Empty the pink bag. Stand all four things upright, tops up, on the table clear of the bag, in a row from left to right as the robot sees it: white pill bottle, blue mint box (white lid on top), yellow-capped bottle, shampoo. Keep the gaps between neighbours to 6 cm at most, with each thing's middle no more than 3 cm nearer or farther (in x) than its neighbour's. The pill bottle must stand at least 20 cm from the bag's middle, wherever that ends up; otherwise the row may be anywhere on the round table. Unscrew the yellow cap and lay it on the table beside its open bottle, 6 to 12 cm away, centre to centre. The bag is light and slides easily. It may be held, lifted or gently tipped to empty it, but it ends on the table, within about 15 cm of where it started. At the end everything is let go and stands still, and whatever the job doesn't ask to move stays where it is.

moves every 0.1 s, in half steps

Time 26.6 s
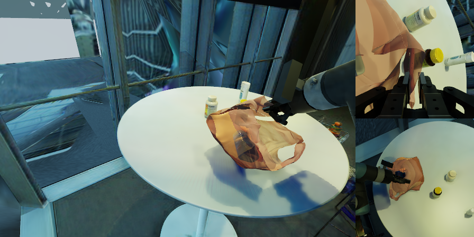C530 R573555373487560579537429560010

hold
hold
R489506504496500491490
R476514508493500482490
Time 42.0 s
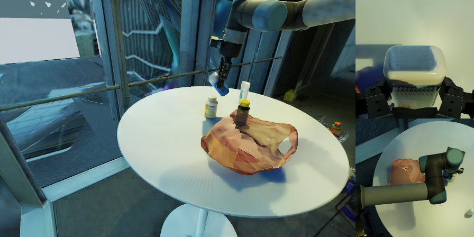C530 R549554429479598506516498599054

R566460583512506577490
R558510572511506571490
R555544567512506569490
R543590553511504561490
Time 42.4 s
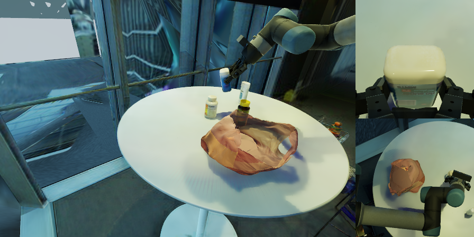C530 R558557442439578514520499598054

R537612543508504554490
R524614527506502536490
R517602517504502523490
R509578508502502511490
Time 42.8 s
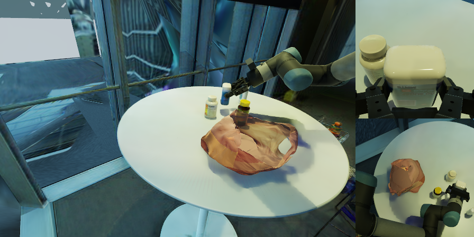C530 R562576447423562517522500598054

R507570505501502506490
R504542501
R504526501
R504510499
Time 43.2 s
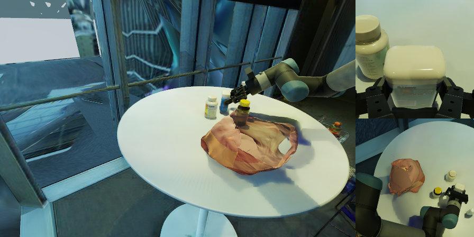C530 R562583447422560518522500598054

R504508501
R502504500500500500515
R502502500500500500515
R502500500500500500515
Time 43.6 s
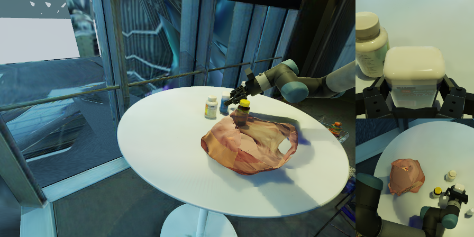C530 R563584447422560518522500598064

R502500500500500500511
hold
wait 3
R519486497
R534470492
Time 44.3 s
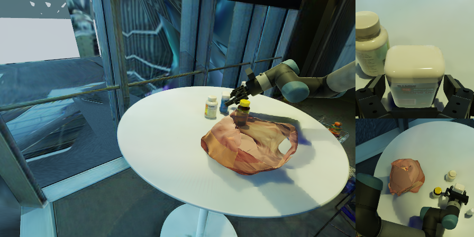C530 R564583447422560518522500598069

R555438488
R562416485498502500500
R550418473483528491500
R532434459469554482500
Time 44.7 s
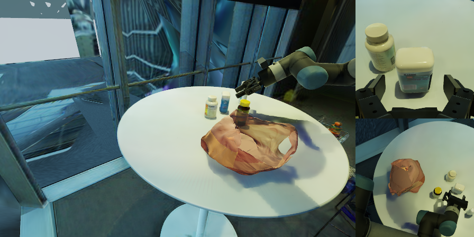C530 R574571444426564521531505595069

R510456447454582473500
R502464443449590470500
R495472438445596467492
R494472436443596467492
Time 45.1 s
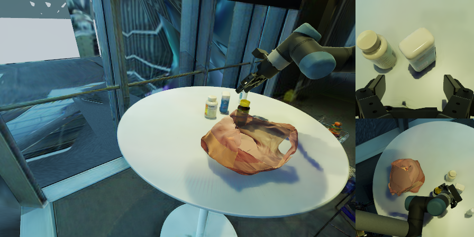C530 R575566435451582530573520566069

R494472434443600465488
R492470433443602465495
R493470438447594468500
R492472442452584473500
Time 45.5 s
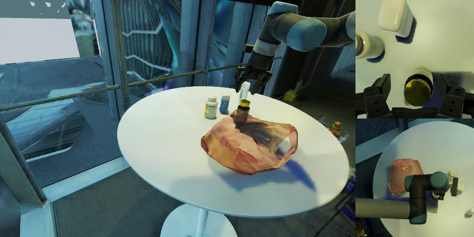C530 R574562422489598514599512496057

R496480457463562479500
R496486467473548483500
R497492485487522492500
R495496493496510497500
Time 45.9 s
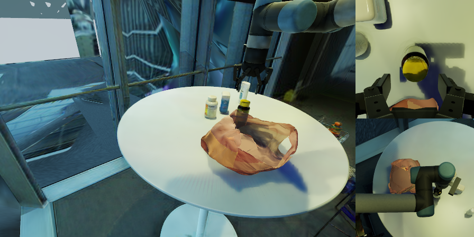C530 R574560417500600500595500469057

R496500499
hold
R498496500
R498496500
R498496500
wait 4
R502516500
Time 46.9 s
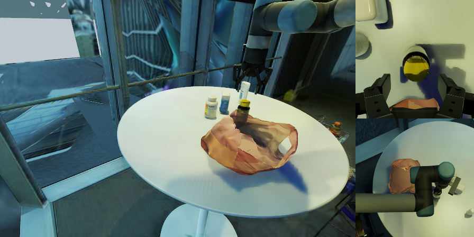C530 R574560417500600500595500469057

R504532501
R504550501
R504556501
R504556499
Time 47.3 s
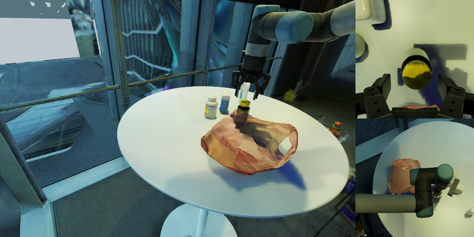C530 R574566417500600501595501469057

R504550499
R504532499
R504520499
R504510499
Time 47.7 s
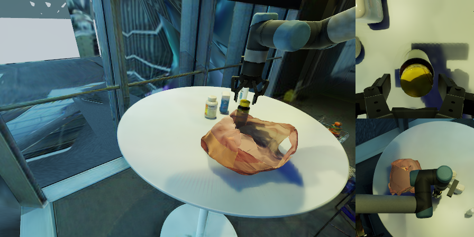C530 R574571417500600501595501469057

R504510499
R504508501
R504508501
R504506501
R502504498
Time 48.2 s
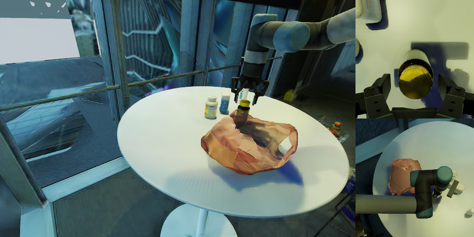C530 R574572417500600500595500469057

hold
hold
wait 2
R500496500500500500495
R500494500500500500495
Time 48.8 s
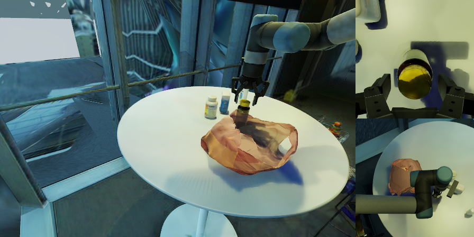C530 R574572417500600500595500469055

R500490500500500500460
R500488502500500500460
R500482502500500500460
R500480502500500500463
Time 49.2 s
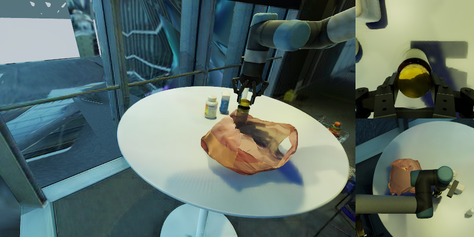C530 R574571417500600499595500469037

R501470508500500500463
R501462514502502500463
R506462556502508500490
R510474591502516500490
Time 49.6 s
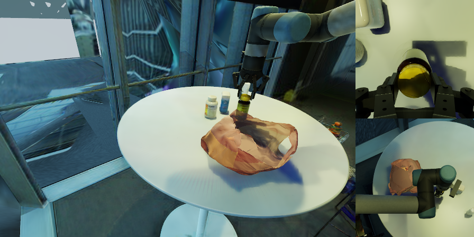C530 R575566419500600499595500468037

R513482628502522500490
R514488633500524500490
R513490637500524500490
R513492637500524500490
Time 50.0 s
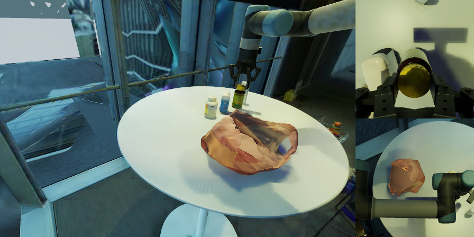C530 R577564446500600500588500453037

R511506608500520500490
R509518581500514500490
R505534540500508500490
R502538523
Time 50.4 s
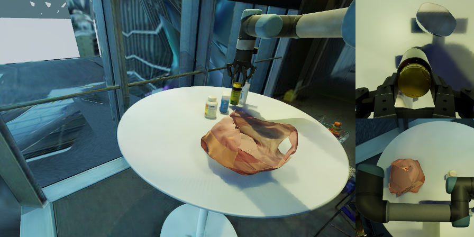C530 R579567459500600500584500446037

R501530504
R502518502
R500510500
R500508500
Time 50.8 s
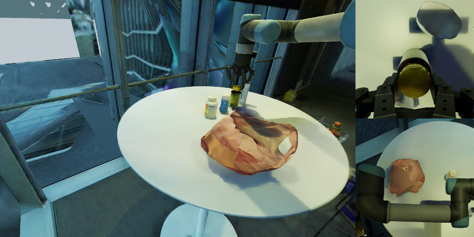C530 R579571459500600500584500446037

R500508500
R500508500
R500506500
hold
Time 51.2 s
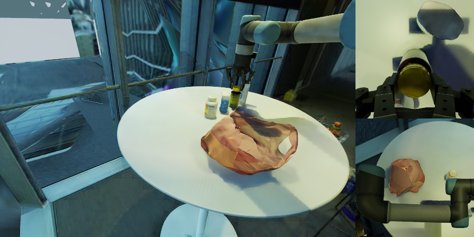C530 R579572460500600500584500446037

hold
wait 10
R500504500500478500490
R500504498500456500490
R500504498498426500490
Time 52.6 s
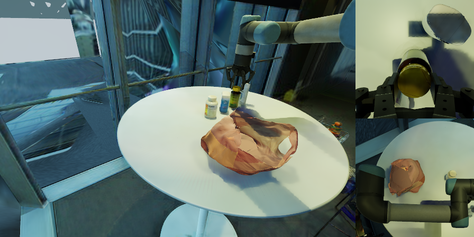C530 R579572460500600501592500461037

R501504496498414500490
R500504498498404500490
R500504498500402500490
R500504498500404500490
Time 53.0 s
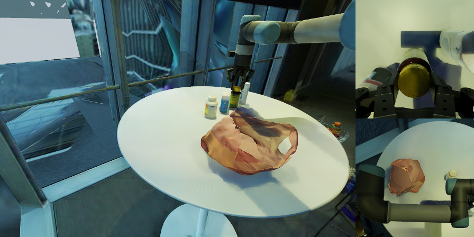C530 R579572460500600500598500518037

R500504498500408500490
R500502498498422500490
R500500498498432500490
R500496498498444500490
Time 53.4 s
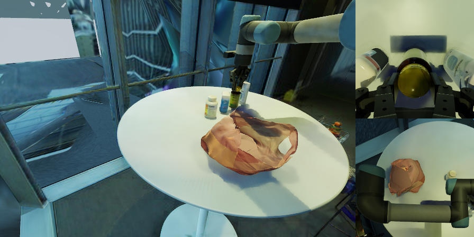C530 R579572460500600500579500562037

R500494498500450500490
R500490500500462500490
R500486500500468500490
R500476500500478500490
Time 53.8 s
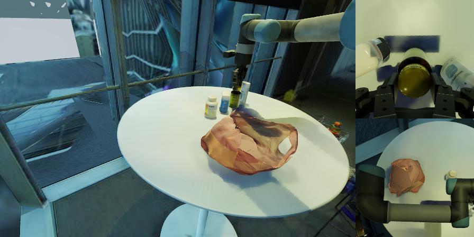C530 R579571459500600500563500578037

R500474500500484500490
R500468500502492500490
R500464502
R500472500
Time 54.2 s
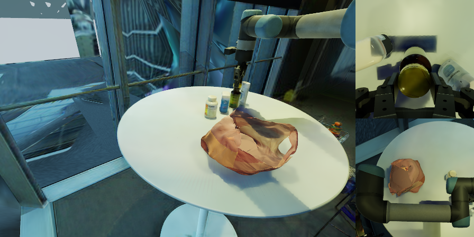C530 R579567459500600500557500582037

R500482502
R500492500
R500492500
R500494500
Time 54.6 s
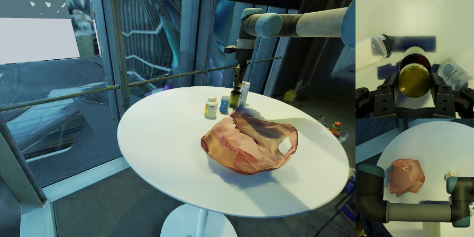C530 R579566459500600500557500582037

R500492500
R500494500
R500496500
hold
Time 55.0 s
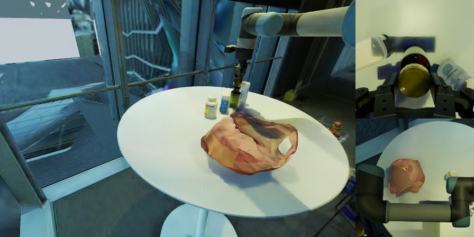C530 R579565459500600500557500582037

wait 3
R513498484
R527498466
R548498438
R559498421
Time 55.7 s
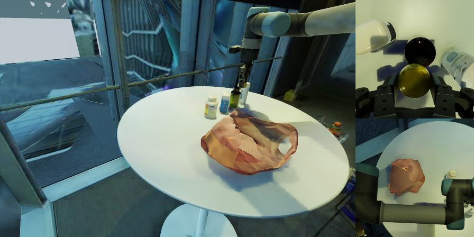C530 R584565452500600500557500582037

R557516425
R548532440
R527564466
R516582481
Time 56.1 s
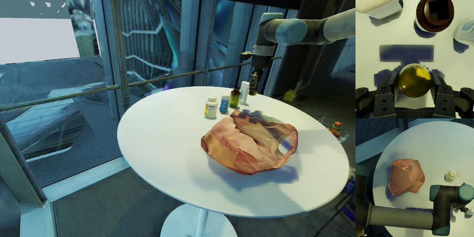C530 R592572443500600500557500582037

R503602494
R501608496
R500596498
R500580498
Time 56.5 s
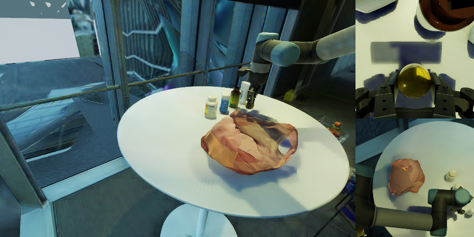C530 R592588442500600501557499582037

R500552498
R498534498
R498518498
R498518498
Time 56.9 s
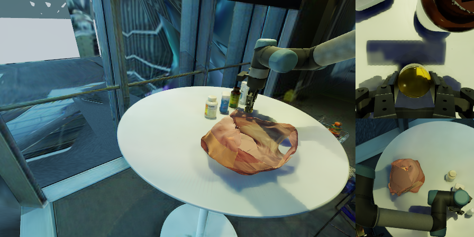C530 R592592442500600501557499582037

R500516498498500500519
R498512498498500500519
R498510498498500500519
R498508498498500500513
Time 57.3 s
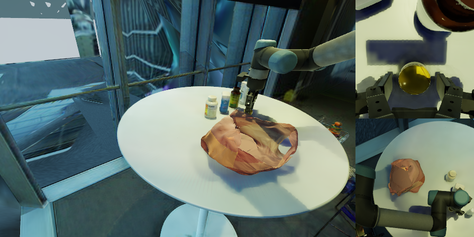C530 R592593442500600500557500582055

R498508498
R498506500
hold
hold
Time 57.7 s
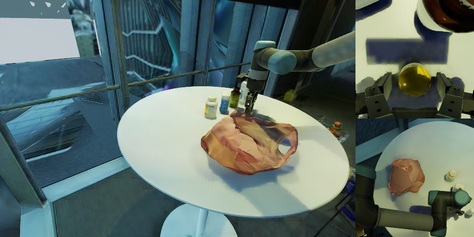C530 R592594442500600500557500582055

hold
R500480500
R500458500
R500414500
R500386500
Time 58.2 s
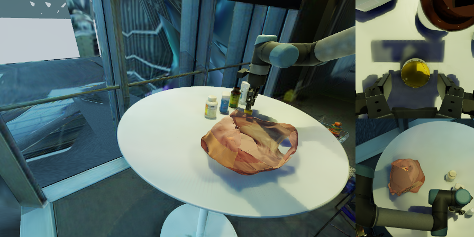C530 R592586442500600499557501582055

R496358501502502500500
R492352501
R473348501502510500513
R460352499502516500513
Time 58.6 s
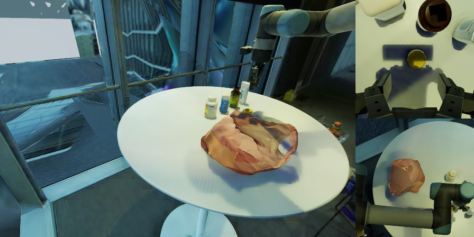C530 R590561442500600499560500580061

R447358498502522500524
R447364498502522500513
R456392498500518500516
R468420498500512500506
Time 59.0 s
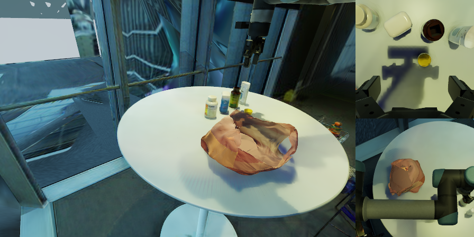C530 R582540442500600500569500573080

R484462499500506500505
R494484501
hold
hold
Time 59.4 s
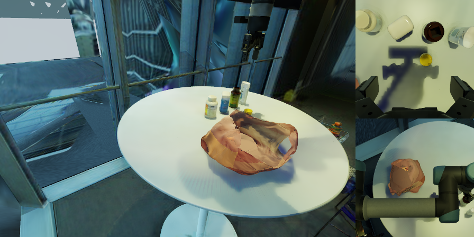C530 R580536442500600500571500571085

hold
hold
hold
hold
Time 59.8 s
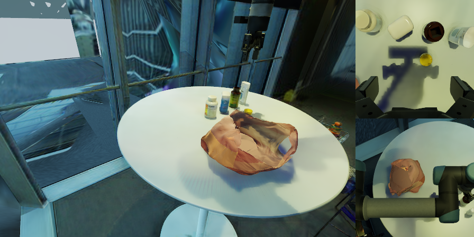C530 R580536442500600500571500571085

hold
hold
hold
hold
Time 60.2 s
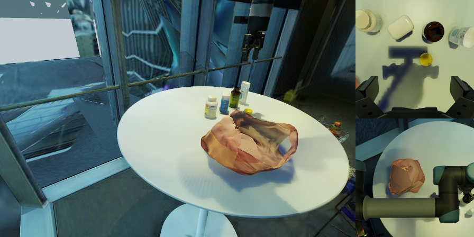C530 R580536442500600500571500571085

hold
hold
hold
hold
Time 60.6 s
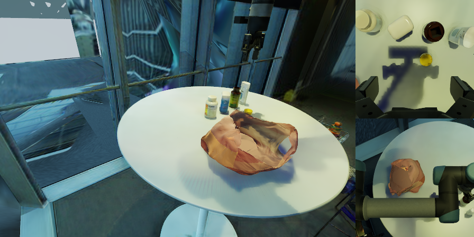C530 R580536442500600500571500571085

done
